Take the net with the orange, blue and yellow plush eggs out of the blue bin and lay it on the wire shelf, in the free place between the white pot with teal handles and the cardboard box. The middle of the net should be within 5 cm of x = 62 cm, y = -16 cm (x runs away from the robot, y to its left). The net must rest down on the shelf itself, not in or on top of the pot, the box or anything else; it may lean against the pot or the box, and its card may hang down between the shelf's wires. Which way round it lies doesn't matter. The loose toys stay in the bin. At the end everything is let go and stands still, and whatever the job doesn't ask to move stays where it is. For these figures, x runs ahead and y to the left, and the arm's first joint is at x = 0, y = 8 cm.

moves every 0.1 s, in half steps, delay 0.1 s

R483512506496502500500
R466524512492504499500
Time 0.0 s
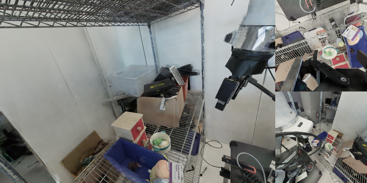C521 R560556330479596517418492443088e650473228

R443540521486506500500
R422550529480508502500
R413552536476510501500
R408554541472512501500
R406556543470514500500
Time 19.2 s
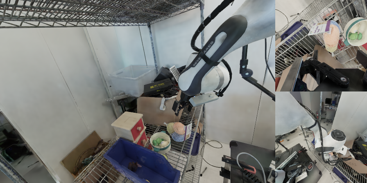C521 R546601389479596520407487466088e599473289

R502496496
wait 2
R498504502
R498504504
R498504504
R498502504
R498502504
R498502504
R498502504
R498502504
R498502504
R498502504
R498502504
R498502504
R498502504
R498502504
R498500504
R498500504
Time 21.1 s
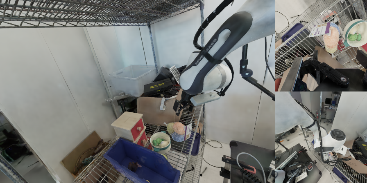C521 R546600388479596519407486467088e600472288

hold
hold
hold
hold
hold
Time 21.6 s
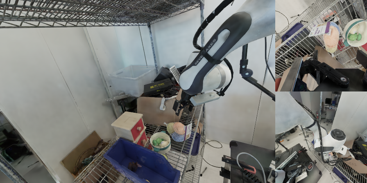C521 R546600388479596520407486467088e600472288

done
